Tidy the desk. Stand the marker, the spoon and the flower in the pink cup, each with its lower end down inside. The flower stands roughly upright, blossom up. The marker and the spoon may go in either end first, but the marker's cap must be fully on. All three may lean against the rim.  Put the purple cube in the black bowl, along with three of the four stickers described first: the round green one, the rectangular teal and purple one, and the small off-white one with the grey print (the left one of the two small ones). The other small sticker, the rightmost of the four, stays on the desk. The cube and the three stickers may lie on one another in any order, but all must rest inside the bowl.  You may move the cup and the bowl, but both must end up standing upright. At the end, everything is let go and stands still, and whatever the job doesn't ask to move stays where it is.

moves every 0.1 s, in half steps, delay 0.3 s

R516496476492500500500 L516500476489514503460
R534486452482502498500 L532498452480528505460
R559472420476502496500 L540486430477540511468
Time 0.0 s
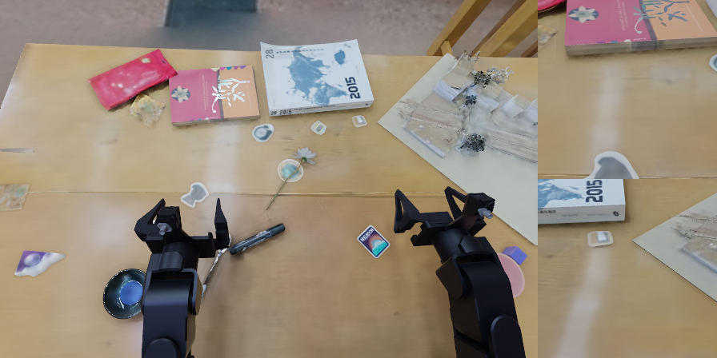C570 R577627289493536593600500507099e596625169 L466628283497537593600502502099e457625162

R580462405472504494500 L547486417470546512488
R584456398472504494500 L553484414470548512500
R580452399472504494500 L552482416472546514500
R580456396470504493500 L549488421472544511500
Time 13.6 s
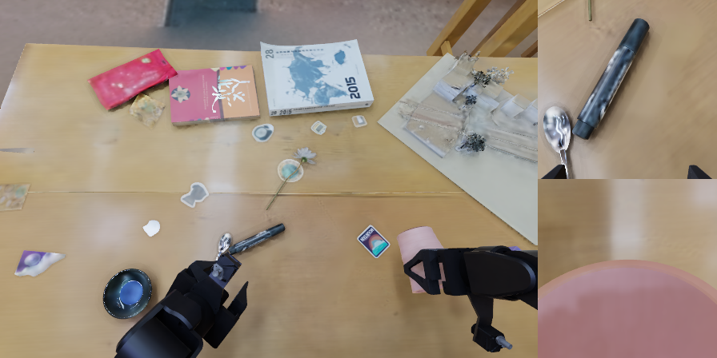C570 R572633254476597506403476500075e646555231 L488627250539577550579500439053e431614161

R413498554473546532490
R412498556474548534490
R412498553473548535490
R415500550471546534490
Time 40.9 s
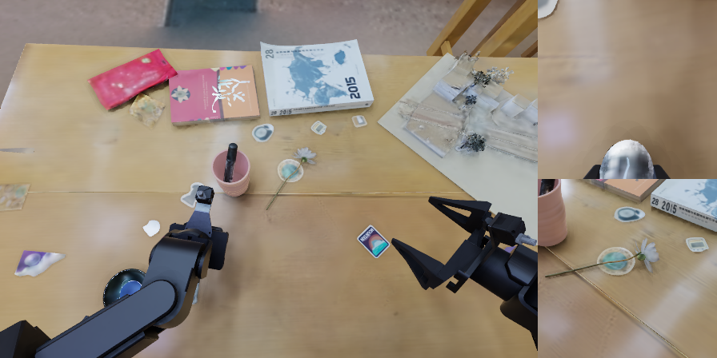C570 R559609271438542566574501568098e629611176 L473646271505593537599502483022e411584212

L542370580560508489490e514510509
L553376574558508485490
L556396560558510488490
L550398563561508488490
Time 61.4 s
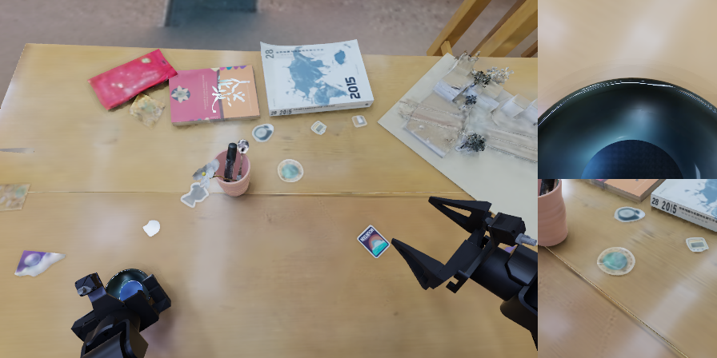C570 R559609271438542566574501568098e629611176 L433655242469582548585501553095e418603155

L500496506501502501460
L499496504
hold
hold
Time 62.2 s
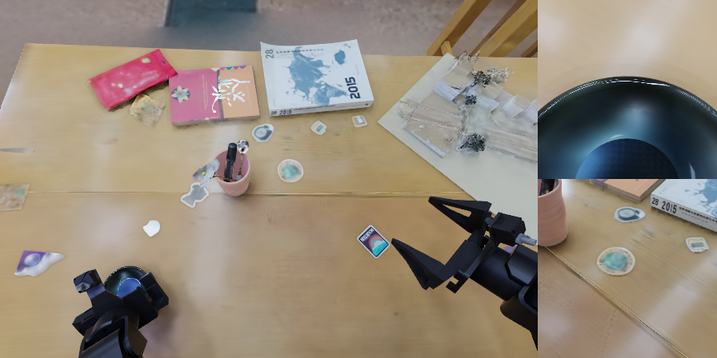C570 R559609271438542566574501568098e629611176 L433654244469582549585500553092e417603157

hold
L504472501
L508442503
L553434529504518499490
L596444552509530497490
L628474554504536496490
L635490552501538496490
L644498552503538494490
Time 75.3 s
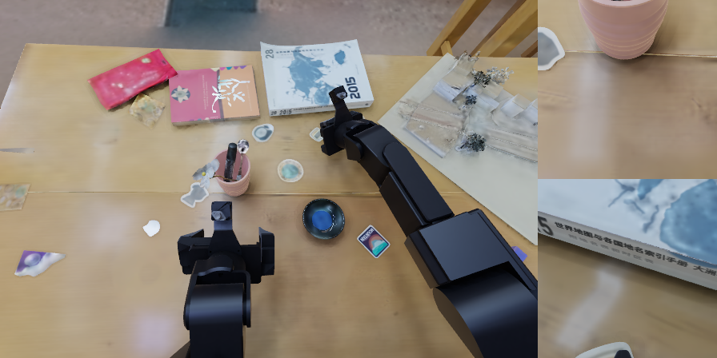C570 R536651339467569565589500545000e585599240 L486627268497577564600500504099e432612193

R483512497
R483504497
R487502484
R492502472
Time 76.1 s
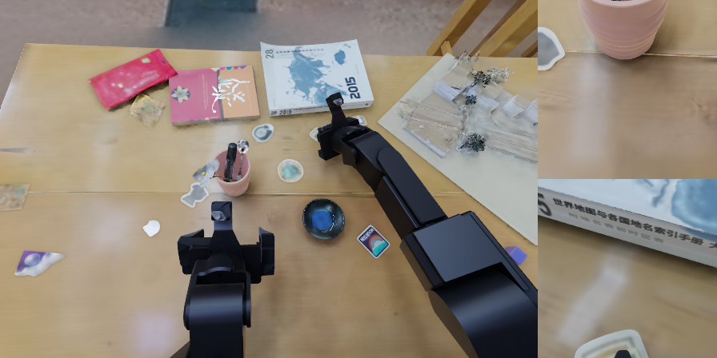C570 R535655337467569564589501545000e584601238 L486627268497577564600500504099e432612193

R513500468
R513500468
R514500469
R514500469
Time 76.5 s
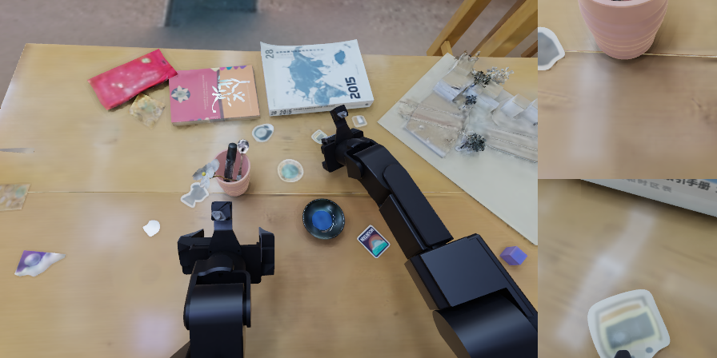C570 R538656330467570564589501545000e588607231 L486627268497577564600500504099e432612193

R516500470
R514502472
R510484485
R504466496
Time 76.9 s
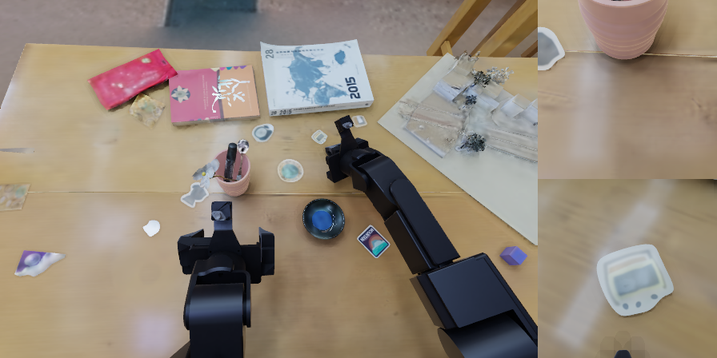C570 R540656324467570564589500545000e591611225 L486627268497577564600500504099e432612193

R503456500496490499540
R507462496492478494540e534478523
R520474500492474489540
R518474504493472487540
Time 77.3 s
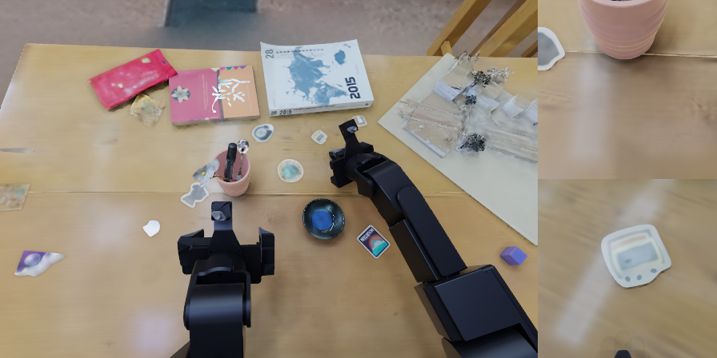C570 R541653320467571562588501547005e594612222 L486627268497577564600500504099e432612193

R507482499490470490529
R510492493489470489514
R518502496489478489500
R517502497490484490500
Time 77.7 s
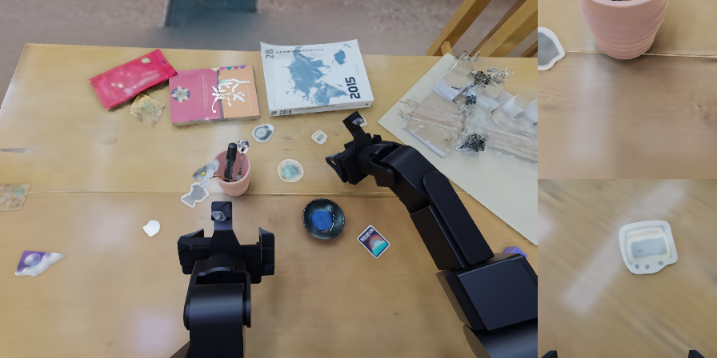C570 R543648318460577550578500563063e600608226 L486627268497577564600500504099e432612193

R506504497494492494500
R501504501
R501506499
R501506499
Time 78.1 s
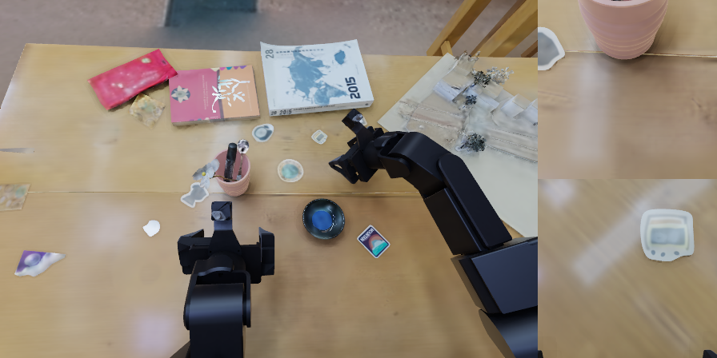C570 R545647317458582538567500574070e603603231 L486627268497577564600500504099e432612193

R501506499
R503506500
R503506500
R501504501
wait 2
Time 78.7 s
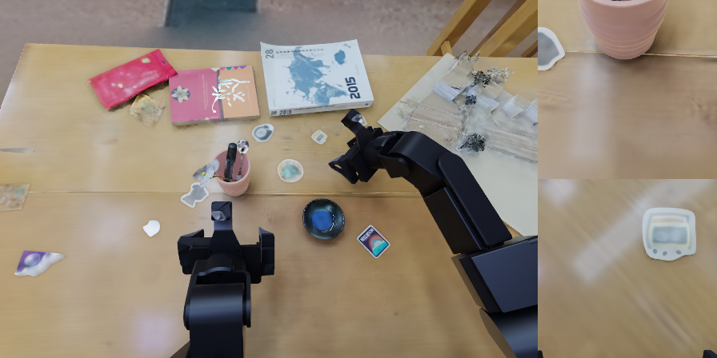C570 R545647317458583538567500574070e603603231 L486627268497577564600500504099e432612193

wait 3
R493498524503506503500
R485496548506510506500
R478496561507512507500
R458498558507512510500
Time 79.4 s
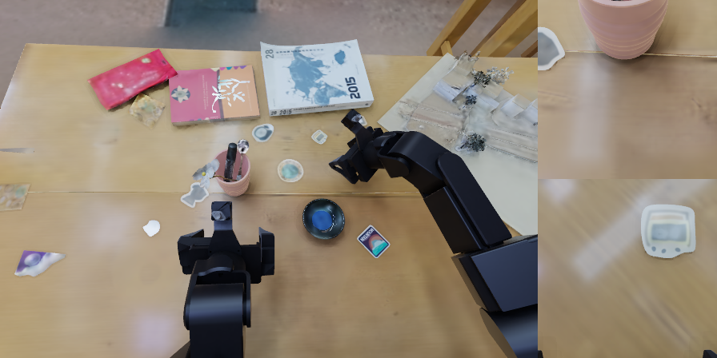C570 R545647318458582538568500574070e603602232 L486627268497577564600500504099e432612193

R460514536501506507500
R469526520
R482522507
R483512497
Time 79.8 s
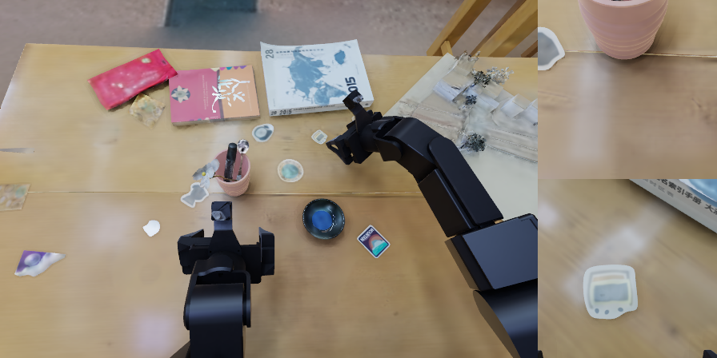C570 R543646330458578547574499567070e599598238 L486627268497577564600500504099e432612193

R482502496
R479500496
R480500497
R480500497
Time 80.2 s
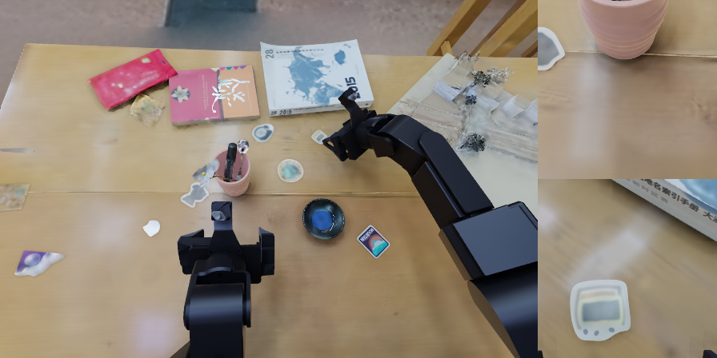C570 R543649332459578546575500566070e596596241 L486627268497577564600500504099e432612193

R483500497
R493498499
hold
hold
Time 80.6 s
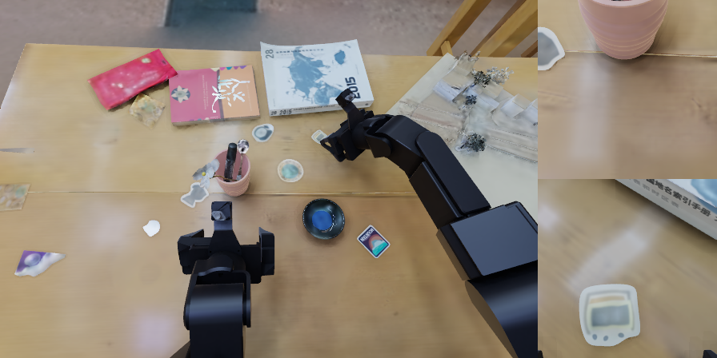C570 R541649332458578546574501567070e595596242 L486627268497577564600500504099e432612193

hold
R483514514
R467528527
R467536521
R483538508
R507542496494504497500
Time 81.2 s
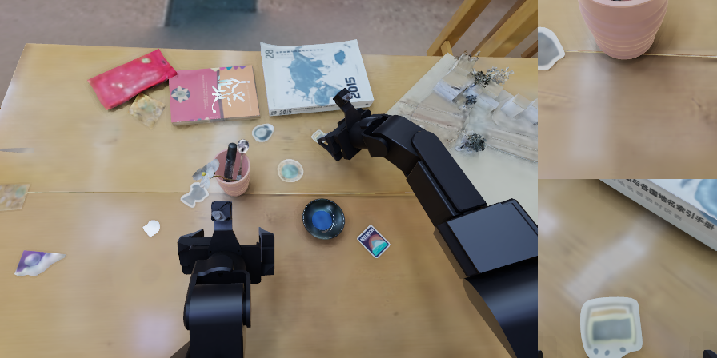C570 R539650334457577548574500567070e593594243 L486627268497577564600500504099e432612193

R513540490494504497500
R506530489
R503528486
R502522490497500500495
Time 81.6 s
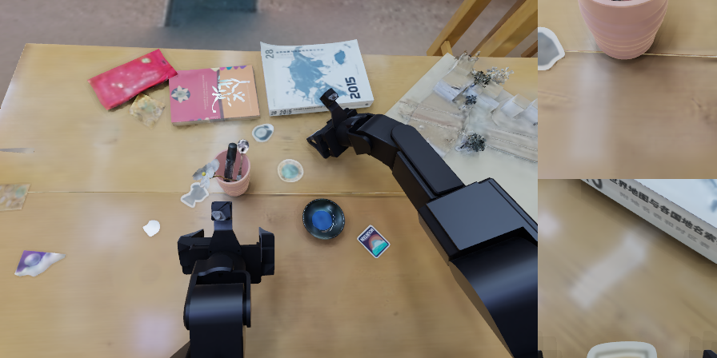C570 R535655336457577547574500567070e586588249 L486627268497577564600500504099e432612193

R503518492496500499495
R503520489494500497490
R502516490497500500490
R499514490497500500490
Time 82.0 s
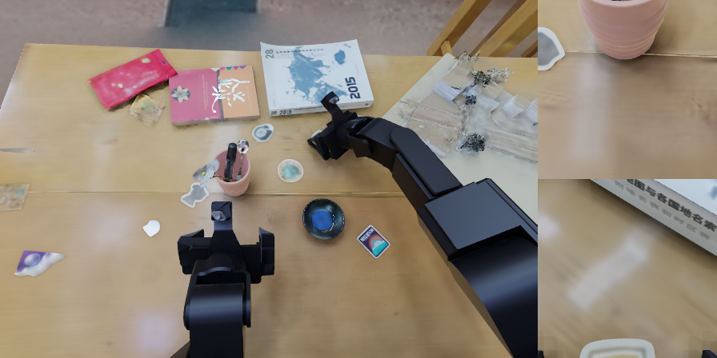C570 R535656336457577548574500567067e585588249 L486627268497577564600500504099e432612193

R500516489496500499490
R497514489497500500490
R497514489497500500490
R497514489497498500490
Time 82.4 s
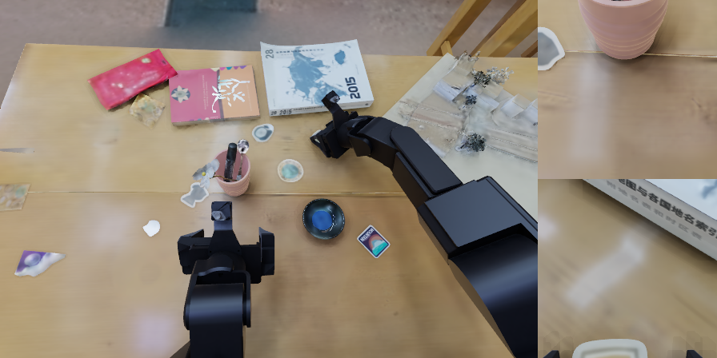C570 R536656337458577548575500566052e585587250 L486627268497577564600500504099e432612193

R497514489497498500490
R497514489497500500490
R497512489497498500490
R497512489497498500490
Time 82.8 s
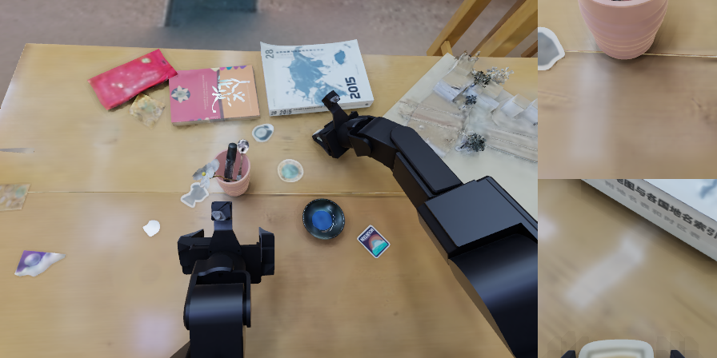C570 R536656337457577548575500566040e585587250 L486627268497577564600500504099e432612193

R497512489497500500490
R497512489497500500495
R497512489497500500495
R497512489497500500495
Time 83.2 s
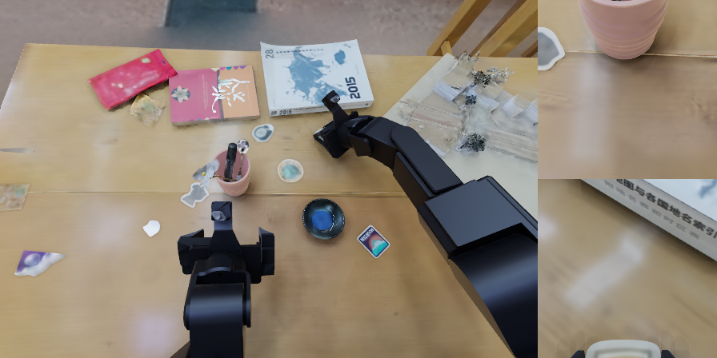C570 R536656337458577548575500566033e585587250 L486627268497577564600500504099e432612193

R499512490497500500505
R499512490
R499512490
R499512490
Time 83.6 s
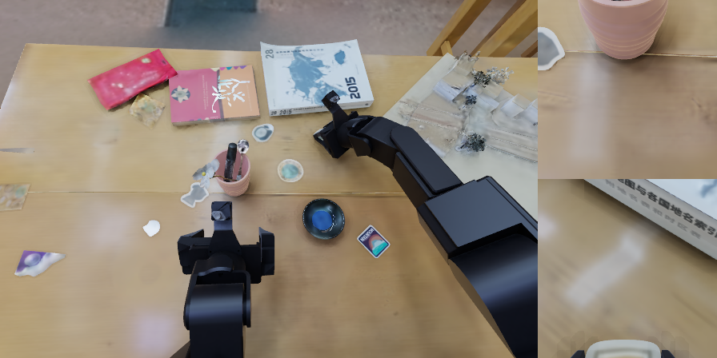C570 R536656337458577548575500566033e585587250 L486627268497577564600500504099e432612193

R497506494
R494500497
R493494501
R493490504
R490484510
R491478514
R491466523
R494454528
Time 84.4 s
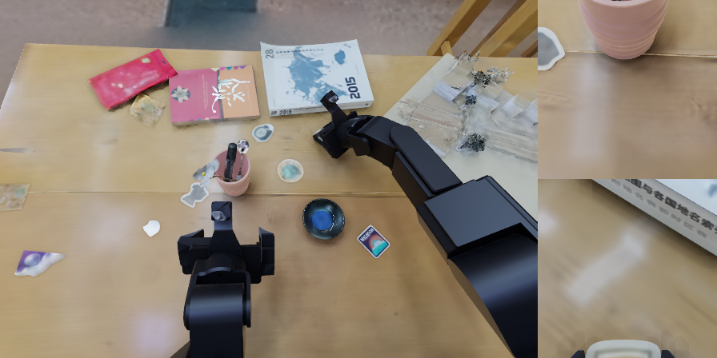C570 R535656336458578547574500567033e585587250 L486627268497577564600500504099e432612193

R501448533
R501440538507504504500
R501444538507502504500
R500446537510502504500
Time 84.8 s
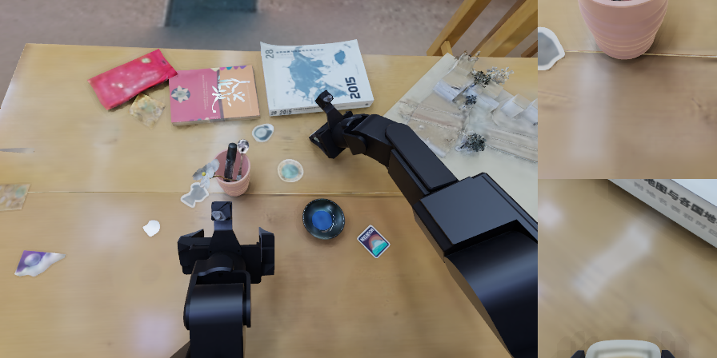C570 R533656335459580543573501568033e583586251 L486627268497577564600500504099e432612193

R502450537510504504500
R503460531507504504500
R504460530507504504500
R504460530507504504500
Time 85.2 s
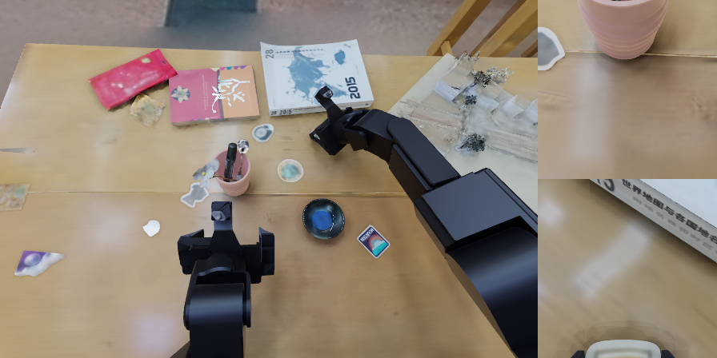C570 R533654336459580543573501569033e583585251 L486627268497577564600500504099e432612193

R503466525507504504500
R505476517
R504488510
R503494506
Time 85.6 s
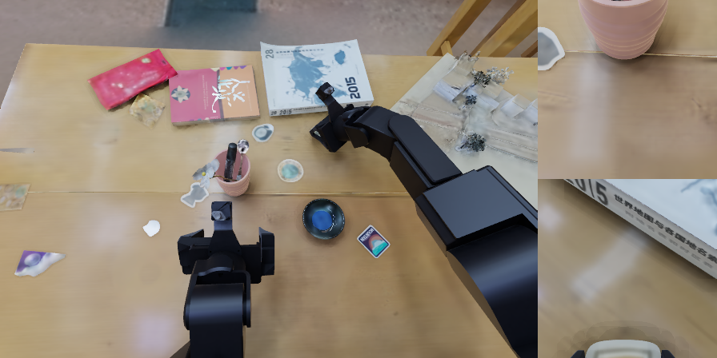C570 R533652338458579544574501568033e583584252 L486627268497577564600500504099e432612193

R507500501
R506502500
R503502500
R504504499
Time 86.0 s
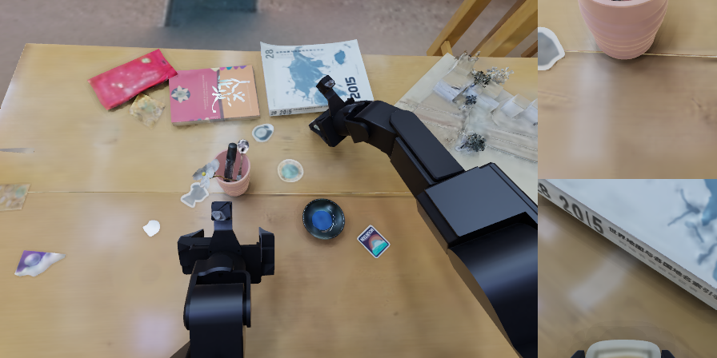C570 R532649340457578546574501568033e583584252 L486627268497577564600500504099e432612193

R503502500
hold
R504502499
R503494492499498499500
R503488486
R500480486503494503500
R497486480503494503500
R502484482503494500500
R499480482503494500500
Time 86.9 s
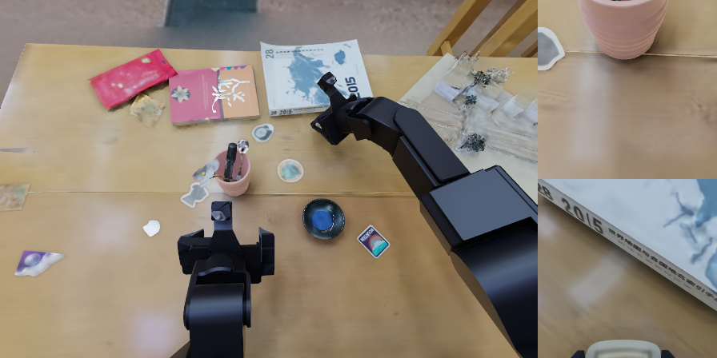C570 R532646339457578545573501568033e585586251 L486627268497577564600500504099e432612193

R500466463501488501500
R498450443501482501500
R501456418504476501500
R498466404508472503500
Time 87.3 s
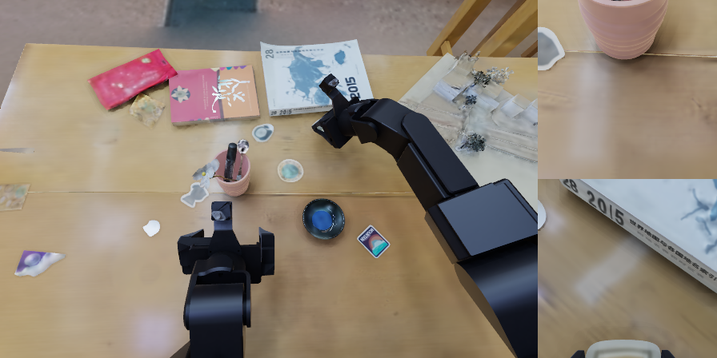C570 R532643335456579543570501571033e590591246 L486627268497577564600500504099e432612193

R498482390507468501500
R498492384504466501500
R500492385504466501500
R500496383504466499500
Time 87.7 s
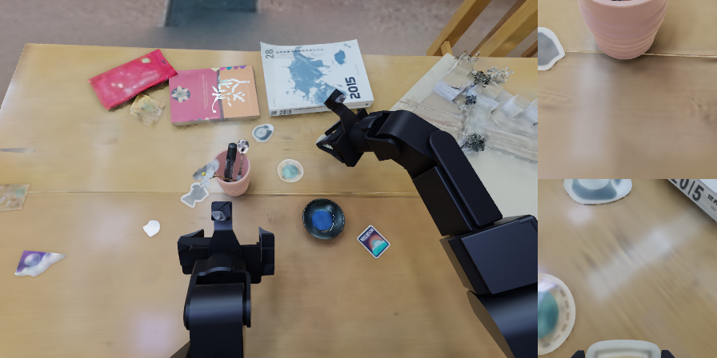C570 R532637318448578534557502582033e598600236 L486627268497577564600500504099e432612193

R500502388503470497500
R495504392501470499500
R491514416501476499500
R496526439501482499500
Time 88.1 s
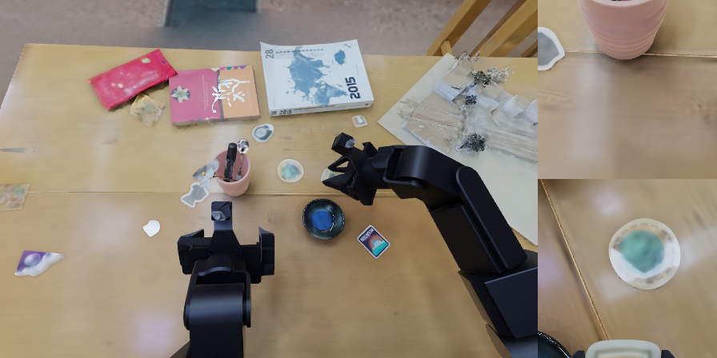C570 R533635296441577523538501592033e607606225 L486627268497577564600500504099e432612193

R498538458500488497500
R502546467500492494500
R500552477499494496500
R502556482
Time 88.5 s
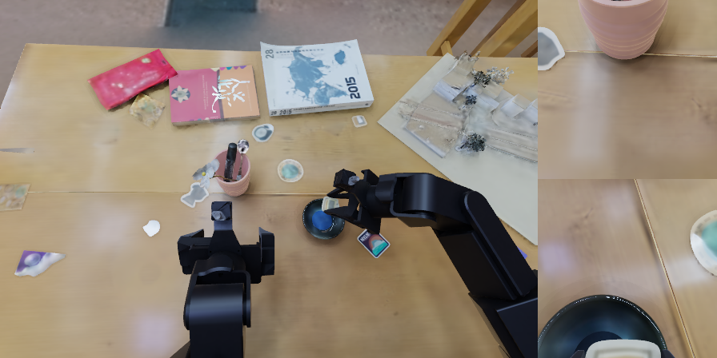C570 R532637283437576515525501597033e612608219 L486627268497577564600500504099e432612193

R504560487496500496500
R502558484496498496500
R499540484496498496500
R496524484496498496500
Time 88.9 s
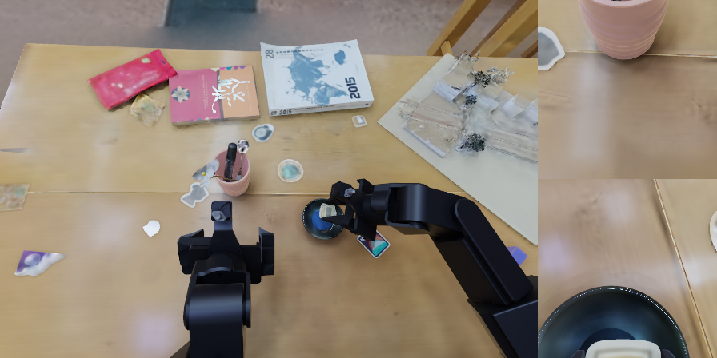C570 R532643282437576516523499597033e612609217 L486627268497577564600500504099e432612193

R494516486
R494514486
R494516486
R494514486
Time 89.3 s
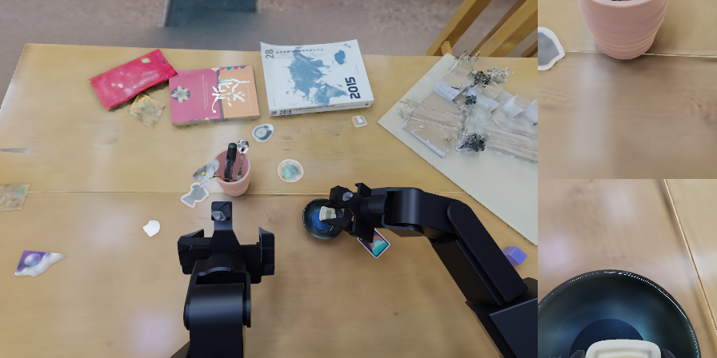C570 R533647281438577515523499597033e612609216 L486627268497577564600500504099e432612193

R497514489
R497508494
R499504499
hold
hold
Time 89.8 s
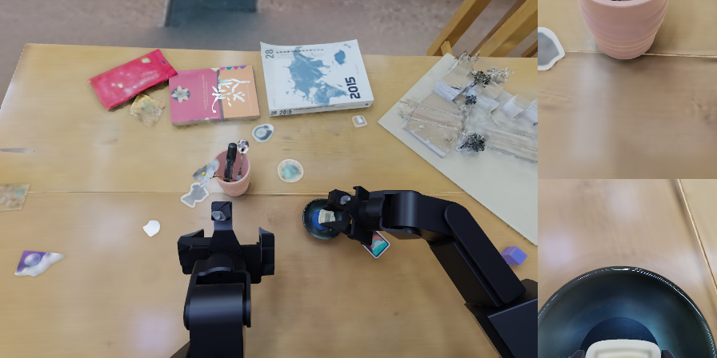C570 R533649280438577514522500597033e612609216 L486627268497577564600500504099e432612193

hold
R499500499500500500514
R499502499500500500514
R501474499500500500510
R506446497500502500500
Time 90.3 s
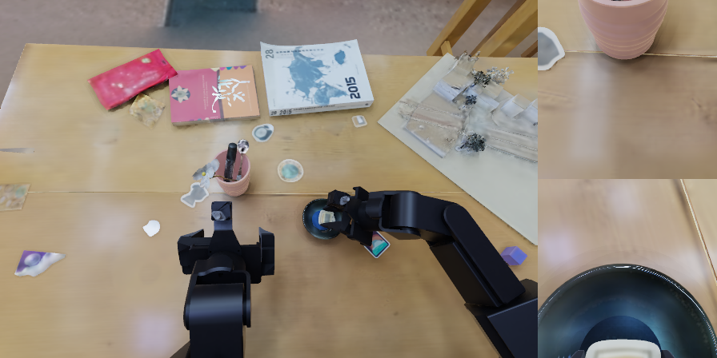C570 R533649280438578514522500597035e612609216 L486627268497577564600500504099e432612193

R538424493503516506540 L532494507493510501500
R578424491507532504540 L562488515486518503500
R623440483507542501538 L594486553483526503500
R627444479506542503518 L612500577479528501500
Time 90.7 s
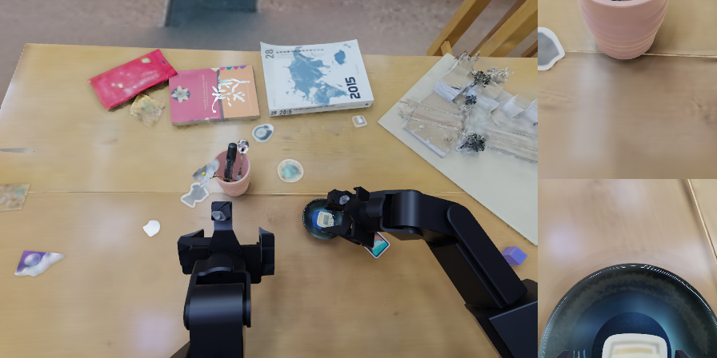C570 R533645278440579513524503597052e614610214 L486627268498578563600501503099e433612195

R622440479508542503508 L594520604480522503500
R620440480508542503500 L568538615483516503500e557462604
R603448480507536501500 L547552614484510504500e551460590
R589454485506530500500 L540554612487510507500
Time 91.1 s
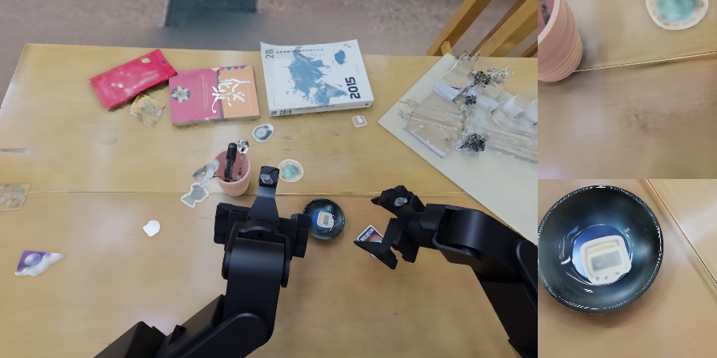C570 R554637275446578530551502586095e624610199 L503625278507585552599501485099e441609211

R562460492506520500500 L537564584489506503500
R548466495506514500500 L525572562491500503500
R527476499504508501500 L514568534491500503500
R514482500 L508552523493498501500
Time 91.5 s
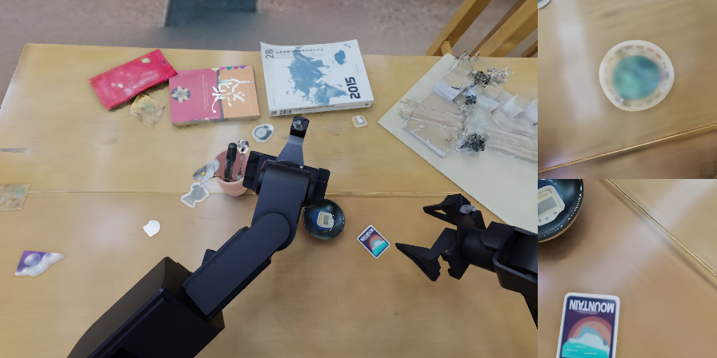C570 R572631271454578543570502571096e632608184 L513633300511589544597501474099e450603227

R508484503 L511522511
R510484504 L513504504
R508484503 L514496503
R508488503 L514494503
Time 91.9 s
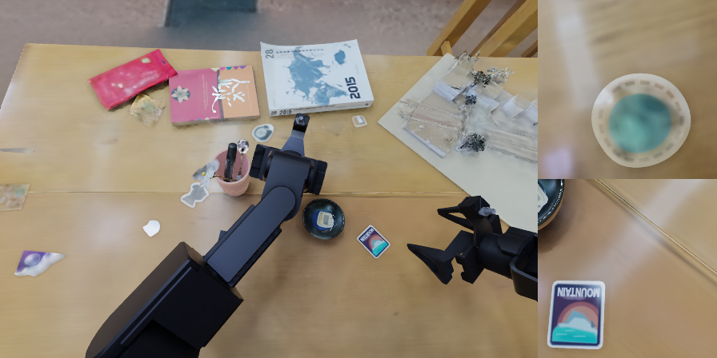C570 R576629270456577546574501568096e634608181 L514645307509591541597502474099e456602231

R504492501 L514494503
R503496500 L514494503
L513496502
L506498500
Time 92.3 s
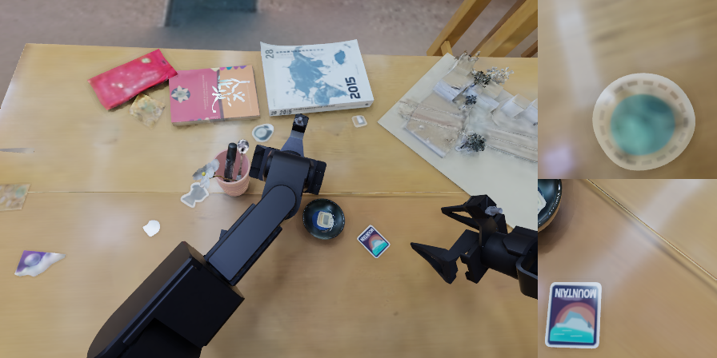C570 R577628271456577547574501568096e634607181 L514645307509591541597502474099e457602231

hold
hold
hold
L506520514500492500500
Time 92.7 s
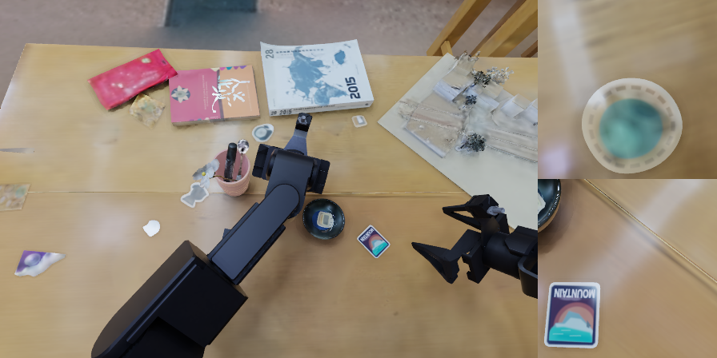C570 R577627271456577547574501567096e634607181 L515645307510591541597501474099e459602232

L510540527500484500500
L512548524499482501500
L504546518499484501500
L497536511499488501500
L493528504497492503500
L494520500
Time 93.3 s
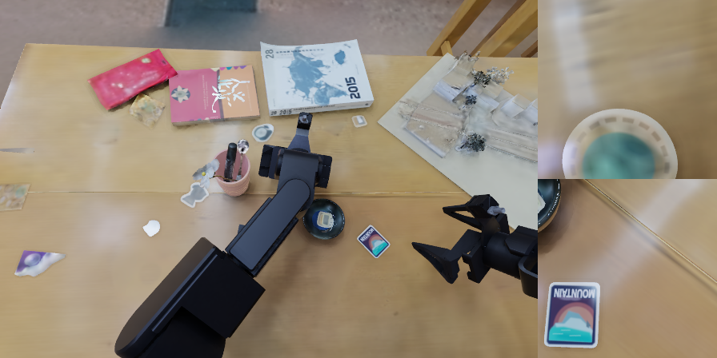C570 R577627271456577547574501567096e634607181 L518651311507590543598500483099e465602233

L496518496
L494520491
L494524489
L496522487497500500495
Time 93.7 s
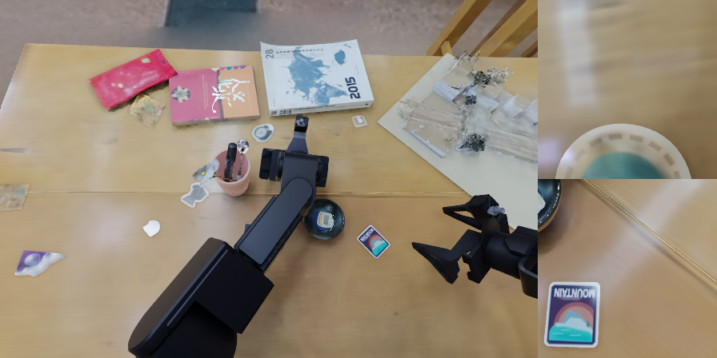C570 R577627271456577547574501567096e634607181 L517656313505591542599501487099e468602233

L496522484497498500495
L497518486497500500490
L499516487497500500490
L497516486497500500490
